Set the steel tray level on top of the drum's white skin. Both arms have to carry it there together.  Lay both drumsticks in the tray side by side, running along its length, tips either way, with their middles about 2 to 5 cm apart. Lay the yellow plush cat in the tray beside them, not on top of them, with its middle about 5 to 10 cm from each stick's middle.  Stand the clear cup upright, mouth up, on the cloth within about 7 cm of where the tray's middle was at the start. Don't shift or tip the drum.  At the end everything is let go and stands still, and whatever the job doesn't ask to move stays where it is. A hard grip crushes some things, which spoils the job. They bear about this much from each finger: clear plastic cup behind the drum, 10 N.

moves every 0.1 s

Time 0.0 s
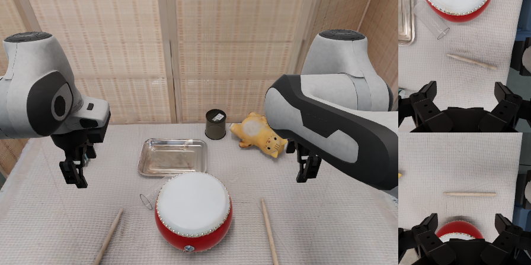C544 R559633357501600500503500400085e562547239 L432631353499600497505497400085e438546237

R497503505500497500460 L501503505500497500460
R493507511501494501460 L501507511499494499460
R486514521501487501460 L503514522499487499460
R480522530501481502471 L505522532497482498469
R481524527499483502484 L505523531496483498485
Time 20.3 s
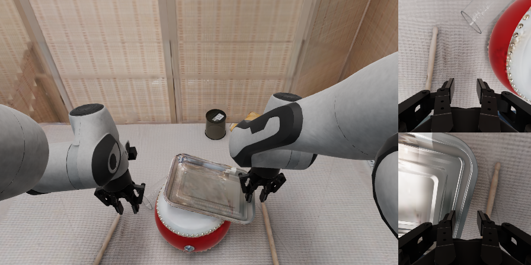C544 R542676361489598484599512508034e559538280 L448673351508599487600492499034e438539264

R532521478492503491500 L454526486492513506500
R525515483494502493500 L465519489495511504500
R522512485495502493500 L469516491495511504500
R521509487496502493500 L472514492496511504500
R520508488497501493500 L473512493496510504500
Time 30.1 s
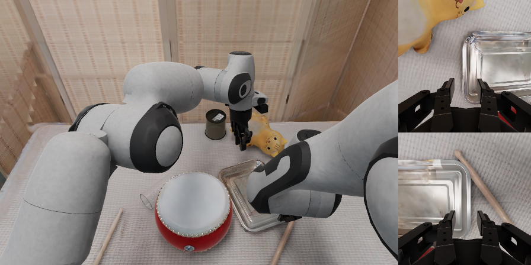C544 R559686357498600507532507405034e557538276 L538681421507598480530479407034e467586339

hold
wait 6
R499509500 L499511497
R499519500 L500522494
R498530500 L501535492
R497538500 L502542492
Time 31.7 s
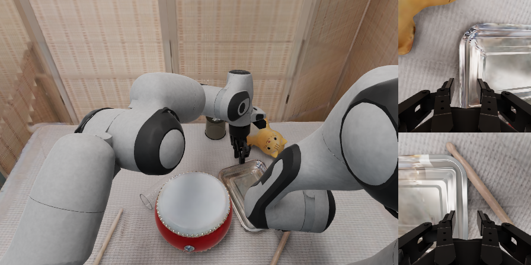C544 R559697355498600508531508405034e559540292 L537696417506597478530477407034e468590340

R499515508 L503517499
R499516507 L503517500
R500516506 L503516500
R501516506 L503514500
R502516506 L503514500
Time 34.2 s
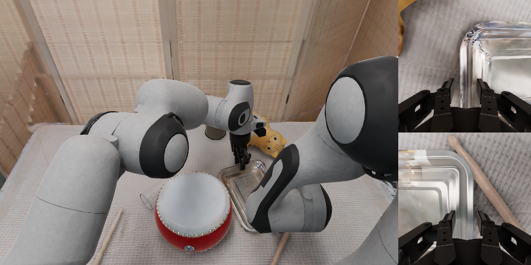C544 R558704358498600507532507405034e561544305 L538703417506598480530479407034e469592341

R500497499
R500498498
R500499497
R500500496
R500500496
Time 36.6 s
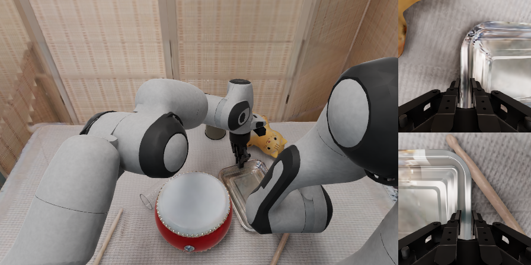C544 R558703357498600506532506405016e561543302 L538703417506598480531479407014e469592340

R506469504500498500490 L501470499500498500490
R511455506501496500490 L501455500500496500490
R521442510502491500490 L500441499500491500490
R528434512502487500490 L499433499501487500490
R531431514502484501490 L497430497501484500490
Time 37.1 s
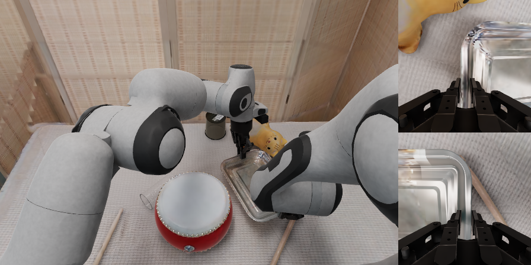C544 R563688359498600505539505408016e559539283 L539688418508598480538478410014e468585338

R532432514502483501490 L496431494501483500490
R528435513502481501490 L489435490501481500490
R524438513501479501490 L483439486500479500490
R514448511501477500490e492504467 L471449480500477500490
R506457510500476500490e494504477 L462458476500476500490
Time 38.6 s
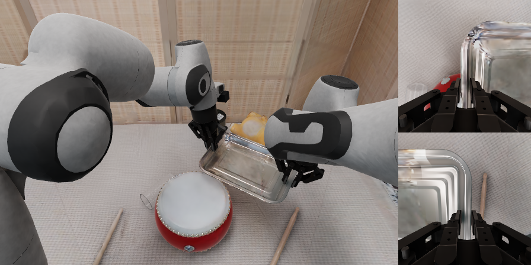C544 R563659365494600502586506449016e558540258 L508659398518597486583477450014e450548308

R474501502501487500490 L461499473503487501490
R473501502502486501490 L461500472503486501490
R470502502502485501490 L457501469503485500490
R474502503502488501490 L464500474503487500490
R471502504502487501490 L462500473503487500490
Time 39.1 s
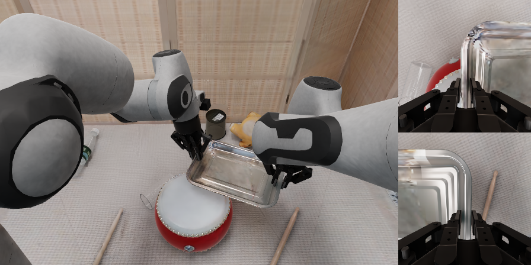C544 R555659364495600501592505462016e559540258 L497660389519597489590478462014e446543297

R469503504502486502490 L460500472503486500490
R466504505502485502490 L457501470503484500490
R471504505502488502490 L465500476504487501490
R469505506502487503490 L463500475504487501490
R466506507501486503490 L461500474504486501490
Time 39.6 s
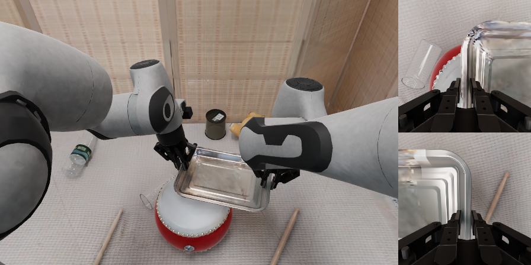C544 R547659363496600501597504475016e559540258 L486660380520597491594478475014e443540286

R463508507501484503490 L457501471504484500490
R458509508501483503490 L454502468504483500490
R457509508501483503490 L454502469504483501490
R459508509500484504490 L457501471504484501490
R465507509500487504490 L465500477504486501490
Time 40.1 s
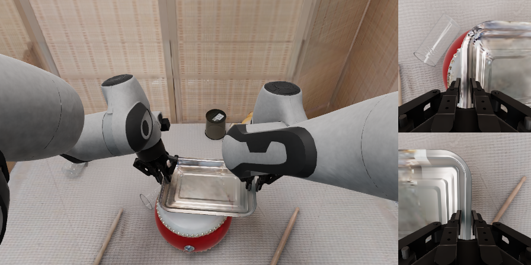C544 R536661362496600500599504491016e560540260 L473662369521598494597479490014e440538274

R470509510500488504490 L472502482504488500490
R475510510500490503490 L477503486504489500490
R477511510500491503490 L480505488504491500490
R479511510499492503490 L482505490504492500490
R481510509499493503490 L484503492504493500490
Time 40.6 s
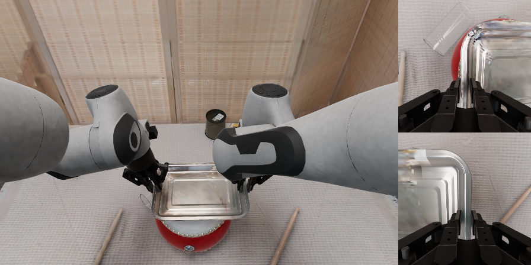C544 R531663363496600500600504500016e559539264 L468664364521598496598479499014e439538268

R483511509500495503490 L487504495504494500490
R485512508500496503490 L489505497504495500490
R486513507500497503490 L490506498504496500490
R486514506500497504490 L491507498504497500490
R487513505500498504490 L491506499504497500490
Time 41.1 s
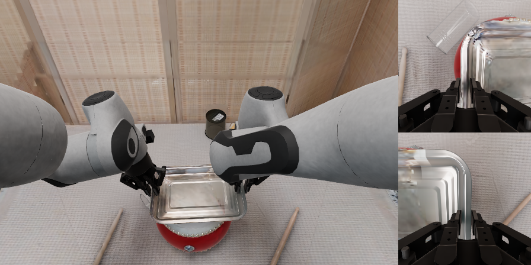C544 R530665364496600500600504503016e559539266 L466666362521598497598479502014e439538267

R488511505500498503490 L492504500503498500490
R489509504500499503490 L493503500503498500490
R489508504500499503490 L494502501503498500490
R490507505500499503490 L494501501503499500490
R490507505500499503490 L494501501503499500490
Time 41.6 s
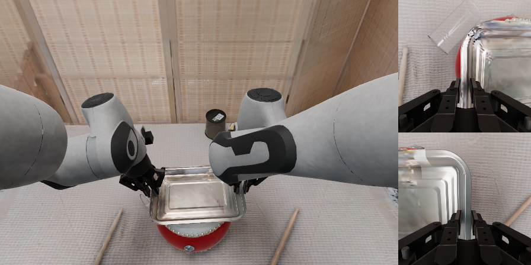C544 R529666364495600500600505503016e559539268 L465667362521598498598479503014e439538267

R490507504499499503490 L495501501503499500490
R492505503 L496500500
R494502502 L498498500
R496499502 L500496501
R497497501 L502496501
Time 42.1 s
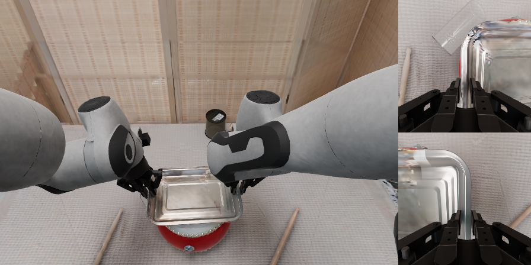C544 R527668365493600499600507504016e558538271 L463668362521598500598479504014e438538267

R498497500 L503496500
R499498499 L503497499
R499499498 L503498498
R499499498 L503499498
R499499498 L504500498
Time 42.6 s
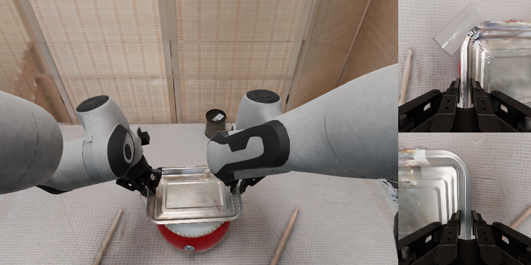C544 R527668365493600499600507504016e558538271 L463667362521598501598479503014e438538266

R499499498 L504500498
R499499498 L504500499
R499502499 L504504499
R499506499 L504507499
R499508499 L504509499
R499510500 L504511500
R499509500 L504510500
R499507501 L504509502
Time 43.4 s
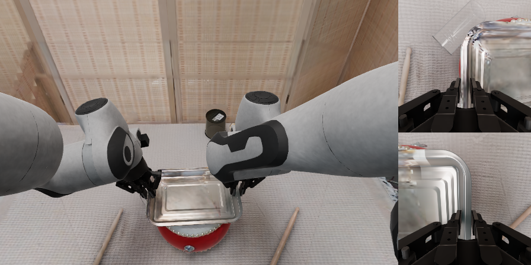C544 R527669364493600498600507504016e558538272 L463668361521598501598479503014e438538266

R500506502 L504508503
R500505502 L504507503
R500504502502500500525 L504507503500501501526
R500504502502500500525 L504507503499501501526
R500504502502500500525 L504507503499501501526
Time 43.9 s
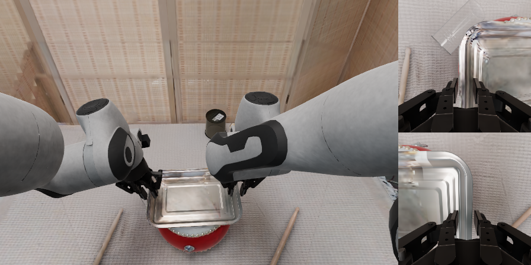C544 R526670364493600498600507504031e558538273 L464668361521598501598479502030e438538266

R501504502502500500515 L503507504499500500516
R503504500 L499507505
R504504499 L496507506
R504503498 L496506505
R504501498 L496505505
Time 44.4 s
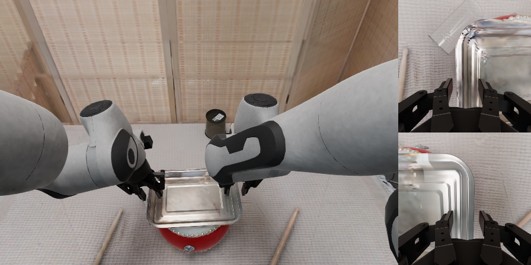C544 R526671365492600499600508504040e558538274 L465670361521598501598479502040e438538267

R504490498 L495492504
R505479499 L495479504
R506466499 L493466503
R507455499 L490456500
R519459494498505500500 L477464491499503503500
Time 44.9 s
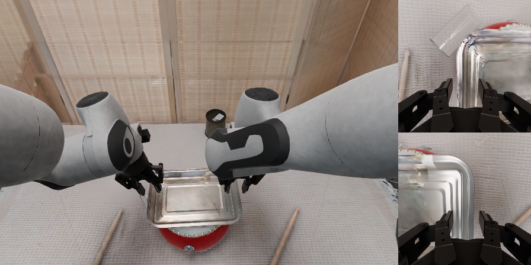C544 R526666365492600499600508504040e558538270 L464665364523597499597477503040e438538267

R530469489497509499500 L465474483498505506500
R541487483494515499500 L457491475496507509500
R547501480493518499500 L454503472494509510500
R543508480493517499500 L459508473494509509500
R541513479492517499500 L461514473494510509500
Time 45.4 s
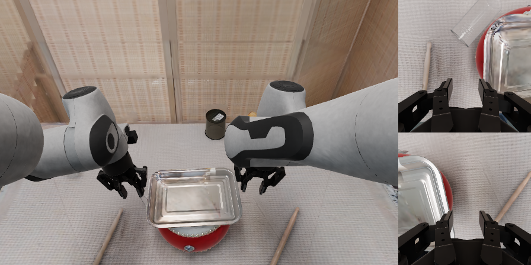C544 R539664361491599493599508486040e560539265 L451665359515598491599485497040e438539264

R539516478492517499500 L461518474494510509500
R536516480492516499500 L463520476494510509500
R536520481492515499500 L464523478493509508500
R537524482492515499500 L466525481493508508500
R538528483492515499500 L466527483494508508500
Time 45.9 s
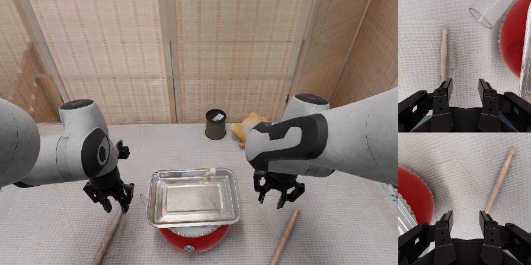C544 R551671355488598487594507466040e560539267 L440672351506598483599492488040e438538267

R531522489494512499500 L473521488496506506500
R528522490494510499500 L476519489497506505500
R525520492494509498500 L478516490497506505500
R524519492495508498500 L479515490498506505500
R523518493496507498500 L480513490498505505500
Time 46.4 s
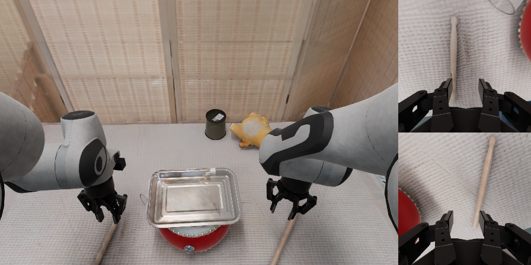C544 R559679352486597482588505453040e561538274 L434680348501597478598495483040e437538274

R521515493496506498500 L482511491498504505500
R518512494497505498500 L484508492499504504500
R516509495497504498500 L486507494499503504500
R515507496497503498500 L486506494499503504500
R514507496497503498500 L486506494499504504500
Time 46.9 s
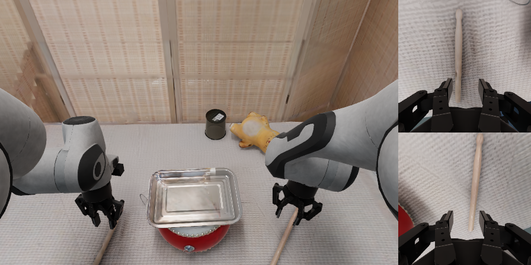C544 R563684350484597480585503448040e562538279 L431683346499597475598497481040e437538278

R514507497497503498500 L486506494499504504500
R514507497497503498500 L487506494499503504500
R513506498498502498500 L488505494500503503500
R512503499498502498500 L490503495500502503500
R510501500 L491501496500502503500
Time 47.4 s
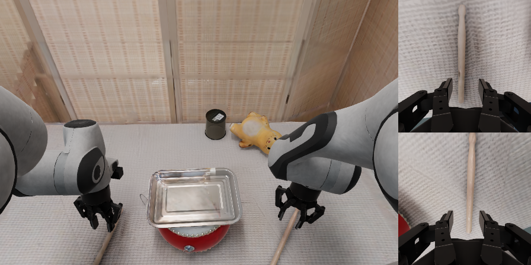C544 R565686349484596479583502445040e562538281 L429685346497597474598497480040e437539280

R509500500 L492500496500502503500
R508499500 L492499497501502503500
R508499501 L492499497501502502500
R508499501 L494499497
R506499501 L496498497
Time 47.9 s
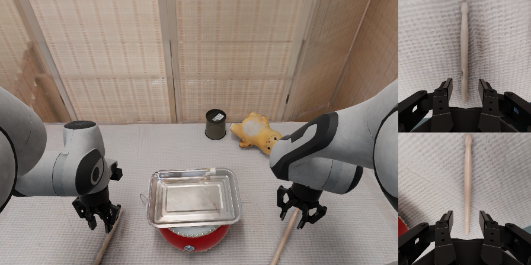C544 R567686349485597479583501444040e563538282 L427686345495596474597499478040e436539280

R503500501 L498498497
L499497498
L500497499
L500497500
L500496500
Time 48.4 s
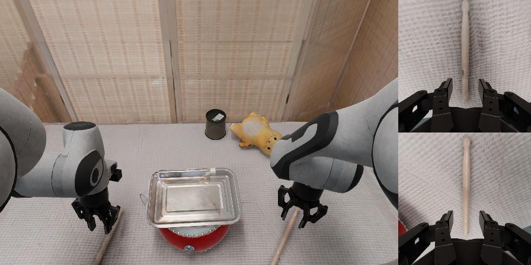C544 R568686349485597478583500445040e563539282 L427686345495596474597499477040e436539280

L500496499
L500497499
L500497499
L500498499
hold
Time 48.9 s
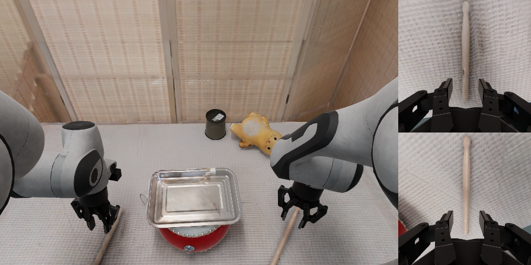C544 R568686349485596478583500445040e563539283 L427685345495597475597499477040e437539279

hold
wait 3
R499509499 L500511500
R500519499 L501521500
R500530499 L500531501
R499537499 L501539502
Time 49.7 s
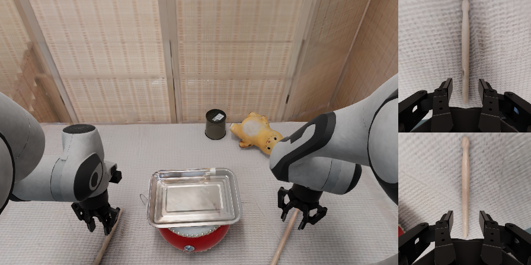C544 R568689349486597478583499444040e563539286 L427687344494597476597500477040e436539280

R498538498 L501542503
R497531499 L501537503
R495525500 L500533504
R494519503502499502500 L500529506
R494515505503499502500 L500525508
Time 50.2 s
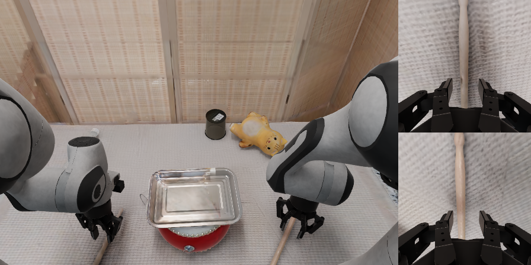C544 R569699347487596476583497444040e565541297 L427696343494597476597500477040e435540290

R494511506503499502500 L500520508
R494510506503499502500 L500519509
R495511505502499502500 L499519509
R495509505502500502500 L499518509
R495511505502500502500 L500520509
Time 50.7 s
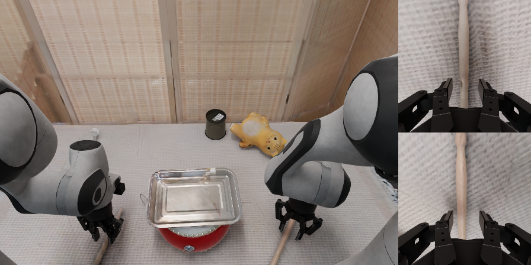C544 R569702348487596476583497445040e565543301 L427699342494597476597500477040e434541293

R495512505503500502500 L500521509
R495511505503499502500 L500520509
R495508504502499502500 L500518509
R496506504 L500515509
R496504505503500502500 L500514509
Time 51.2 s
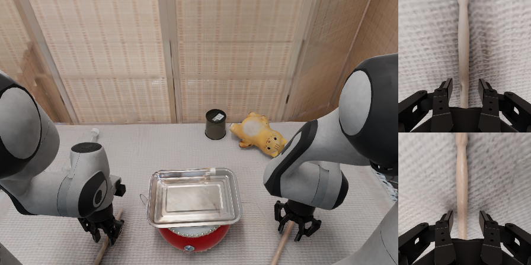C544 R569704348487596476583498445040e565544304 L427701343494597476597500477040e434542296

R496503505503500502500 L500513509
R496503504503500502500 L500512506
R497503503 L500511502
R498502501 L501509498
R499501500 L501506497
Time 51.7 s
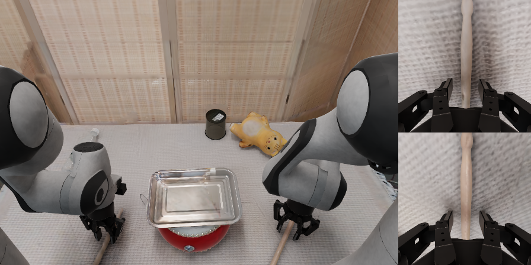C544 R568705349485596478583500445040e565544304 L427704345495597475597499478040e433544301

L501502497
L500498499
L500496500
L500495500
L500495500
R500500500500500500460 L500495500
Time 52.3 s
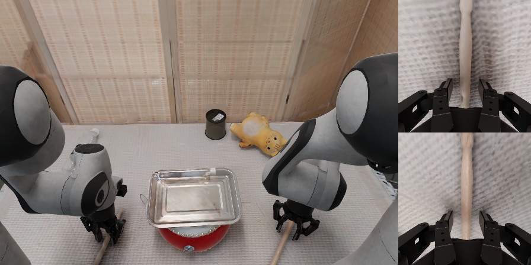C544 R568705349485596478583501445039e565544305 L427705345495596474598499478040e433545302

R500500500500500500460 L500496500
R500500500500500500463 L500496500
R500500500500500500477 L500496499
R500500499500500500485 L500496499
R500500500500500500485 L500497498
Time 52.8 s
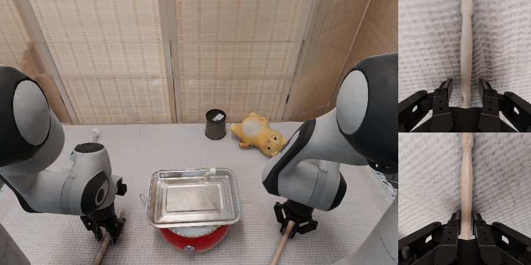C544 R568705349485596478583501445015e565544304 L427704346495597475598499478040e433544302

R500490500500500500485 L500498497
R499479500 L500499496
R495458502500504500490 L500499495
R490438504500508499490 L500500495
R487421506500513499490 L500499497
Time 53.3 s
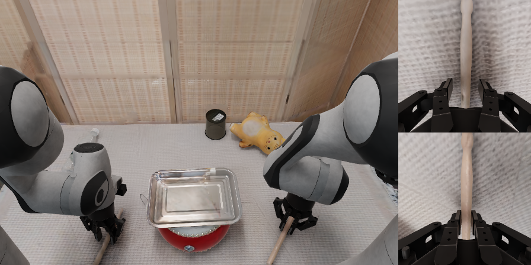C544 R565697350482596478581501441015e564542296 L427704345495597475598499478040e433544301

R486411506501515498490 L500499498
R486409504501516497490 L500499500
R487412501501517496490
R486416500500518495490
R486420500499518495490
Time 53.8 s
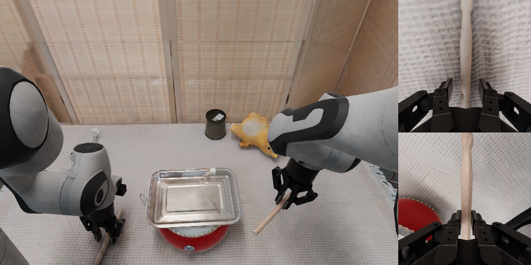C544 R557667354477596483567503426015e560539267 L427704345495597475598500478040e433544301

R478427505499520496490
R470434509499522496490
R463454513499521497490
R459471513498519498490
R458484513497518498490
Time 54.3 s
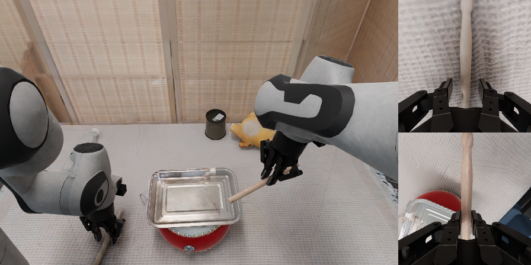C544 R544648360475596490548503412015e557541255 L427704345495597475597500478040e433544301

R473492507497513499490
R474500511497512498490
R472506515498513499490
R466511519498514499490
R473509515497511499490
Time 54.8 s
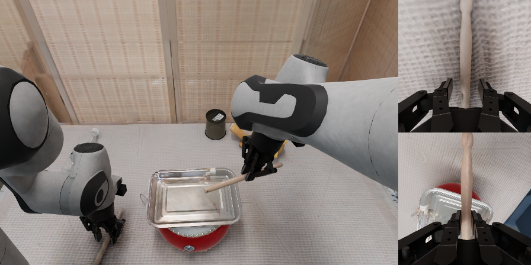C544 R531648363474596493536503407015e556540257 L427704345495597475597500478040e433544301

R472511516497510498490
R470511519497511499490
R464512522498513499490
R472509517498510499490
R470510517498510499490
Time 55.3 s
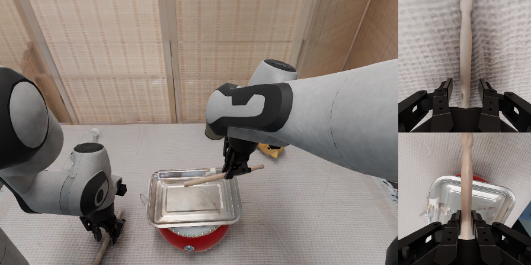C544 R518653368474596495526502403015e554539266 L427704345495597475597500478040e433544301

R469510518498511499490
R464511521498513499490
R471509517498510500490
R472510517498510500490
R475510517498509500490
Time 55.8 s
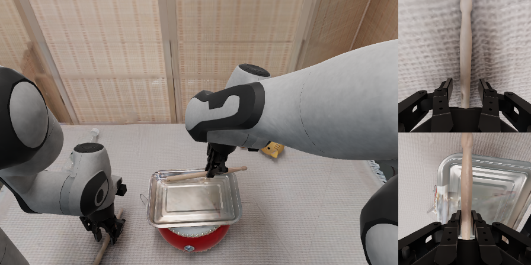C544 R507657373474596497515502401015e553539274 L427704345495597475597500478040e433544301

R476509517498509500490
R478508515499508500490
R481506513499507499490
R488504510499506499490
R492505509499505498490
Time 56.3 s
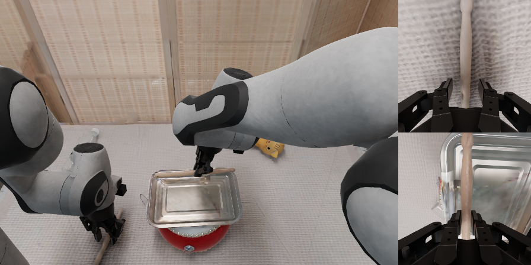C544 R498660376472596499509501400015e552539282 L427704345495597475597500478040e433544301

R496505508499504498490
R498507507499504498490
R498507507499504498490
R498508507500504498490
R497508507500503498490
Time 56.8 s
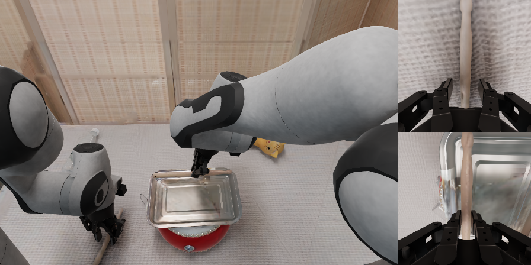C544 R497663377472596499506501400015e552539285 L427704345495597475597500478040e433544301

R498505506500503497490
R500502505499502497490
R501500505500502497490
R503499505500502497490
R503499505500502497490
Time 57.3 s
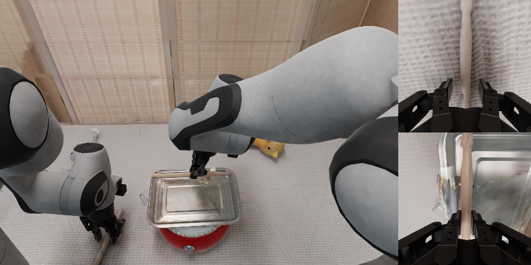C544 R496664377472596499505500400015e552540287 L427704345495597475597500478040e433544301

R503499504500501497490
R503499504
R502499503
R502500502
R502501500
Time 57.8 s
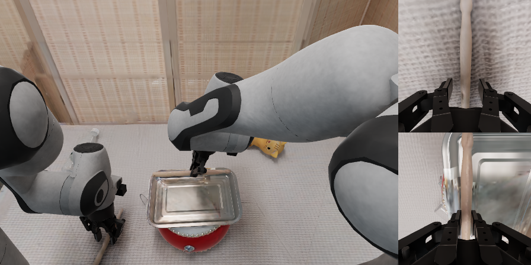C544 R496663378474597500504501400015e552540287 L427704345495597475597499478040e433544301

R502501500
R502500500
R502499500
R502499500
R502499500
R502499500
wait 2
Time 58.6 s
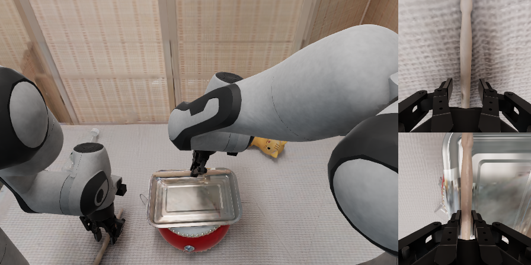C544 R496664378474597499504500400015e552540287 L427704345495597475597499478040e433544301

hold
hold
R500506498 L501501500500500500460
R500512497 L501501500500500500460
R500516496 L500501500500500500461
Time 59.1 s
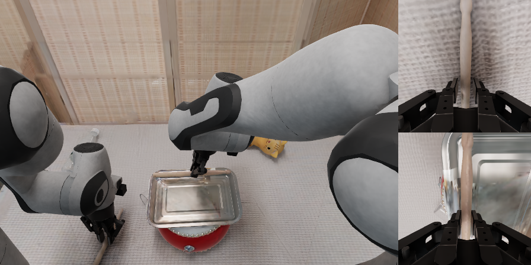C544 R496664378474597499504500400015e552540288 L427704345495597475597499478019e433544301

R500519496500498500490 L500501500500500500477
R499519496 L500502500500500500485
R499517497 L500502500500500500485
R499512498 L500490500500500500485
R499509498503498500490 L500479500
